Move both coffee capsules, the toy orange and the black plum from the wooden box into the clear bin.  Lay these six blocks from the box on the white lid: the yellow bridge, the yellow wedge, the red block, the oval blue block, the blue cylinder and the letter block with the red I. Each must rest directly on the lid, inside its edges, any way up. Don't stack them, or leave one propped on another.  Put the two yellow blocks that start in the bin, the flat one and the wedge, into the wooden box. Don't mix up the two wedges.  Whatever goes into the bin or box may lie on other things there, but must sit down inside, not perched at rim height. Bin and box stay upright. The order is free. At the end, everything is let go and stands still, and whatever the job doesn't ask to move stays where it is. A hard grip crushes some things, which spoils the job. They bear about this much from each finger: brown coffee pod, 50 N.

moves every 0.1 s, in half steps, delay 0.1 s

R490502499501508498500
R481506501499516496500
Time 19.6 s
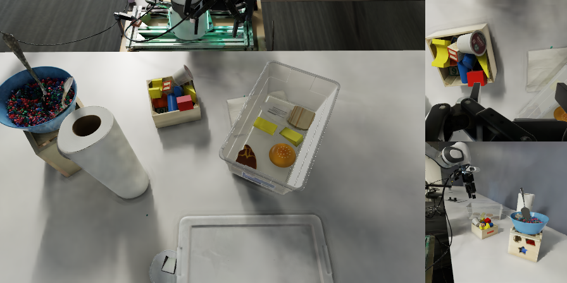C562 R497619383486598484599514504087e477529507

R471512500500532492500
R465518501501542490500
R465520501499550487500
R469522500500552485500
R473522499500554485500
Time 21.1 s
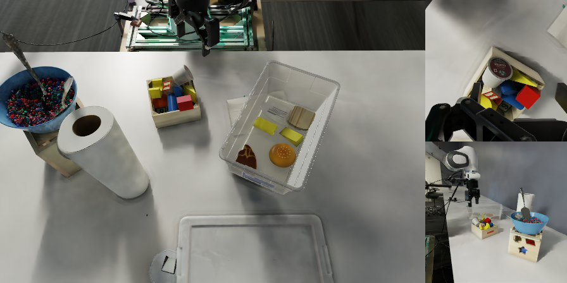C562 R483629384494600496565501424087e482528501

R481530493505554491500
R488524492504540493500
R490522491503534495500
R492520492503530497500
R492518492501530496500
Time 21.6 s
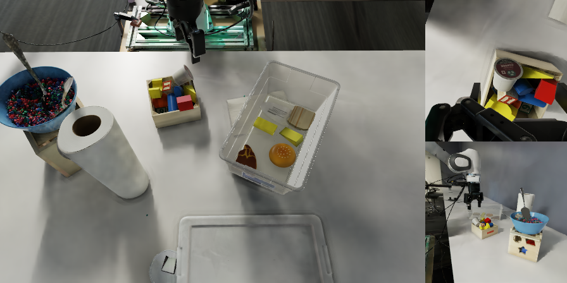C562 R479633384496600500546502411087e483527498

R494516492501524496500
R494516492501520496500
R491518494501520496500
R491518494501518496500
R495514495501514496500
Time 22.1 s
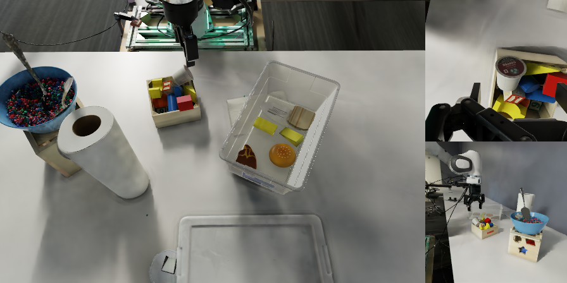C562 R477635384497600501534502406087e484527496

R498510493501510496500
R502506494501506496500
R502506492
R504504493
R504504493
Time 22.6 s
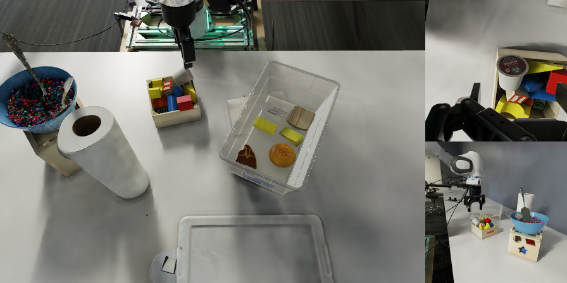C562 R477636384497600502531502405087e484526495

R502504492
R502502494
R502500494
R501498496
R501496496
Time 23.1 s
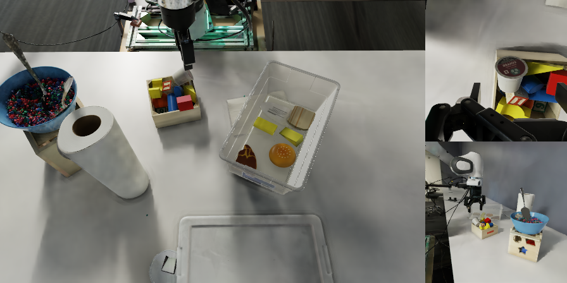C562 R477637384499600502530502405087e484526494

hold
hold
hold
hold
hold
R501516504502500501480
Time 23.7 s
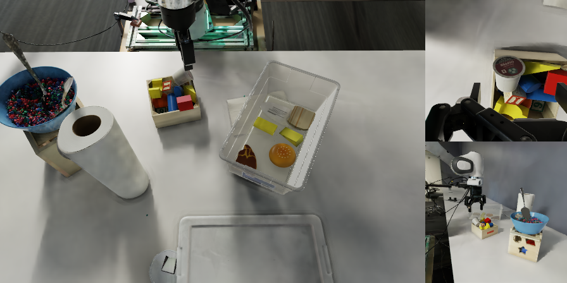C562 R477636383499600502530502405087e484526493

R500532506502500501480
R498550506501500502483
R496558507501500502493
R496550507
R494544507
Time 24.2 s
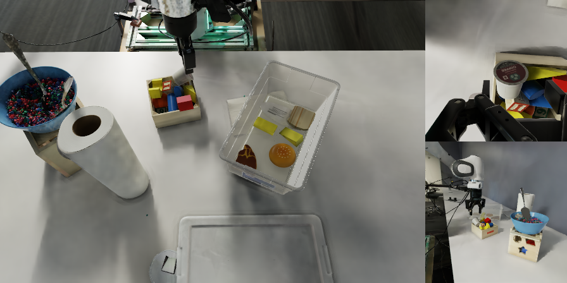C562 R478643384499600503529504405067e483525490

R495538505
R493532504
R493530504
R493528504
R493526504
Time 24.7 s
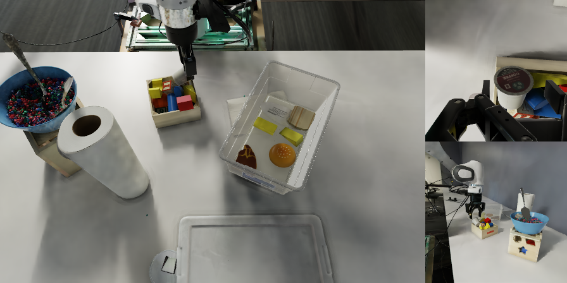C562 R478648384499600504529504404067e482525486

R492526506
R492526506
R492520506
R493516504
R493510504
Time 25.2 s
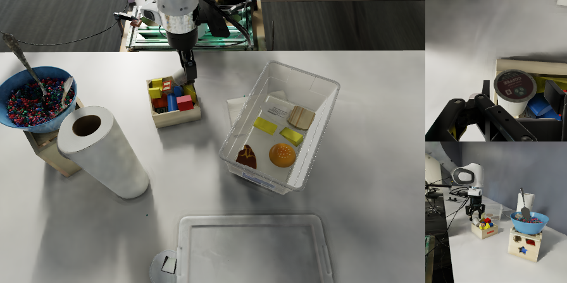C562 R478651384499600504529504404067e482525484

R493508504
R490506506
R490506506
R492504506
R493502504
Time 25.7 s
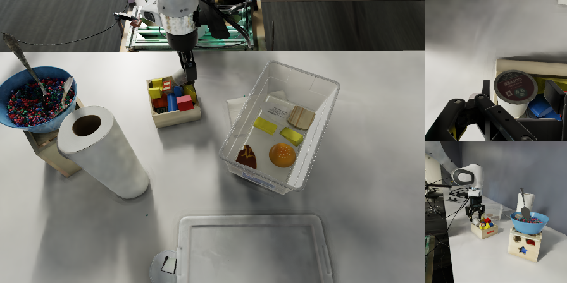C562 R477652384499600503529504404067e482525484

R495500503
R498498501
R499496502
R499496502
R499496502
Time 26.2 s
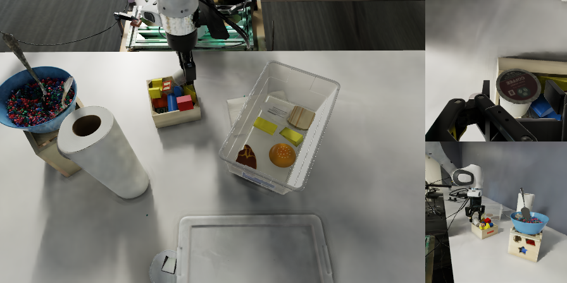C562 R477652384498600503530504405067e482525484

hold
hold
hold
hold
hold
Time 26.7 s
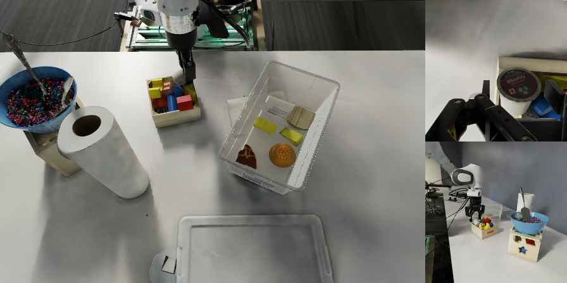C562 R477652384497600503530503405067e482525485

hold
R502500501501498498460
R502500501501498498460
R502500501501498498460
R502500501501498498460
R502500501501498498460
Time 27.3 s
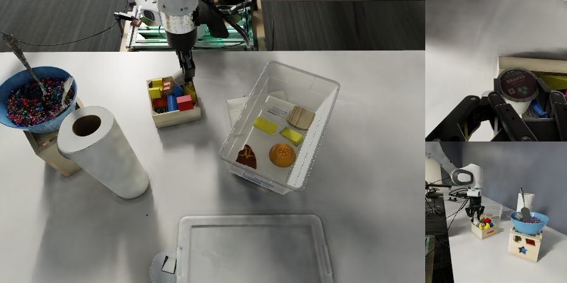C562 R476652384497600502530503405044e482525485

R502502501501498498460
R502502501501498498460
hold
hold
hold
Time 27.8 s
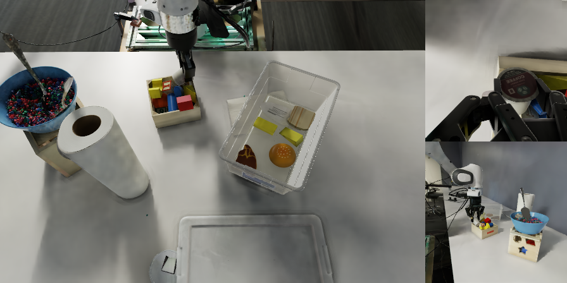C562 R476652384497600502530503405044e482525485

hold
R502490501
R502478501
R502452501
R504426501
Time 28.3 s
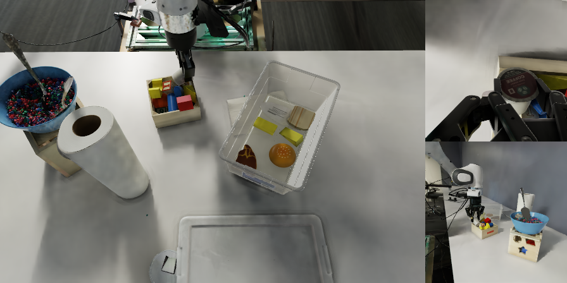C562 R476651384498600503531503405044e482525486

R504410499
R505402497
R504426499
R504452501
R504476501
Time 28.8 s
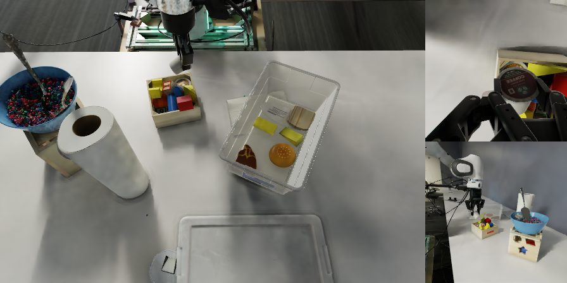C562 R476638384498600502531502405044e484526493

R504488501
R504492501
R504492501
R502490499
R503492497
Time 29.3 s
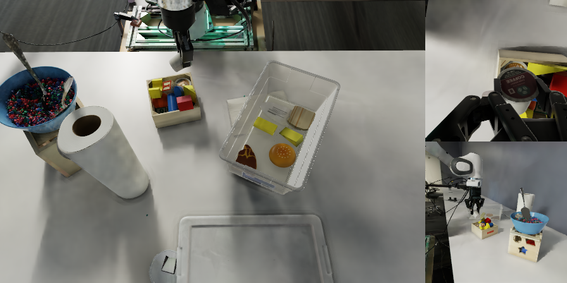C562 R477638385498600502531503405044e484526494

R501494496
hold
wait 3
R513488483500498500490
R530474465500494500490
R548468445498486499490
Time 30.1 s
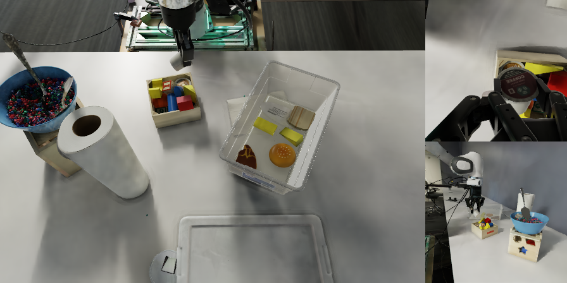C562 R477636383498600502531503405044e484526493

R562470432498480499490
R568476425499476498490
R552488439501482498490
R550494437502478499490
R552498431500474500490
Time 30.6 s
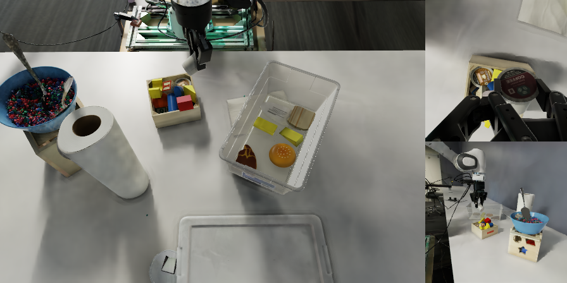C562 R488629372500600499541499409044e482525486

R560496423500470500490
R551500435499476502490
R552504431498474501490
R553508427497470503490
R560508417495464503490
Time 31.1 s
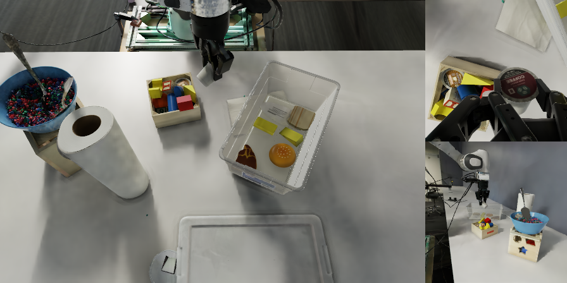C562 R497628362502600499555498416044e480525476

R550508429495472503490
R554514423494470500490
R557518418492468500490
R564520410490464499490
R553518425492472500490
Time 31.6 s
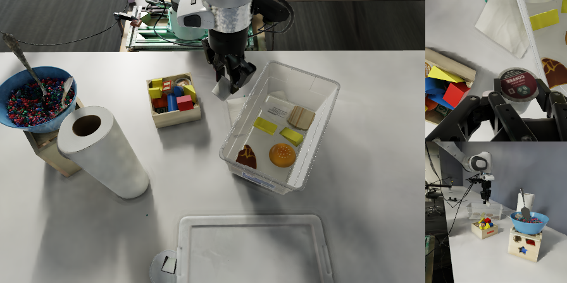C562 R507629351503600497569496428044e478526464

R556524424491472502490
R559526421489470501490
R569530413489466501490
R560526425490472499490
R562534424490472499490
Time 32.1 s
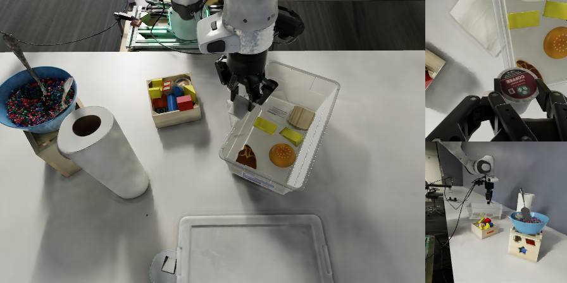C562 R514632342503600495579495439044e477528453

R561542421490472499490
R568548417490470499490
R561542429490476499490
R557554435490478499490
R552564437490478499490
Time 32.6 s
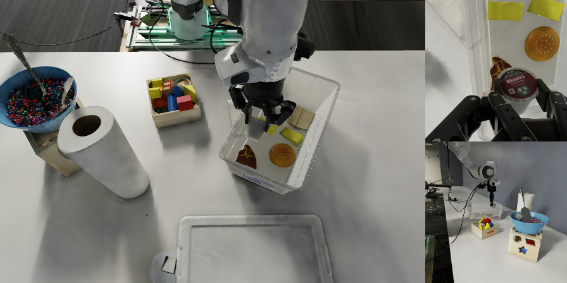C562 R522639332504600494587493452044e476534441

R552574439490476499490
R544580452492480500490
R535576462492486500490
R527566470492490500490
R521544475492492500490
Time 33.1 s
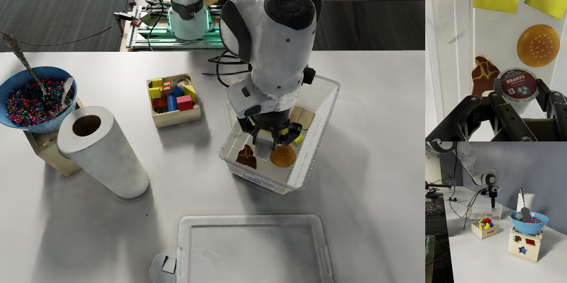C562 R527653326505600493592493460044e476540430

R518532478492494500490
R518526480492494500490
R517524482490496499490
R519524484490496499490
R518518486491496502490
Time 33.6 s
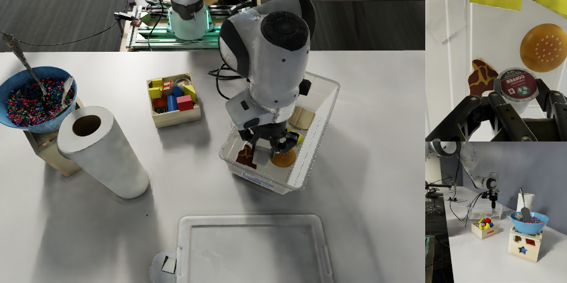C562 R527659325506600493592492461044e476543427

R518518488491496502490
R518518488491496502490
R518520488492496500490
R516520488492498500490
R515520490492498500490
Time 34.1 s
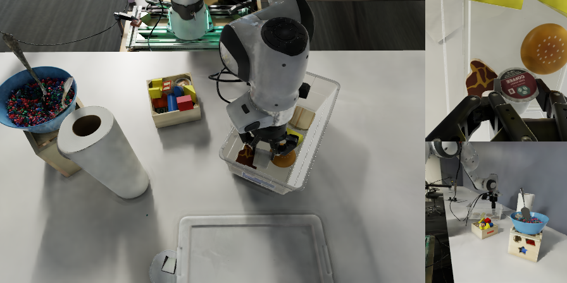C562 R528661324506600493592492462044e477544426

R513518491494498500490
R512516493493498502490
R512516493493498502490
R512514493493498502520
R510512494494500500520
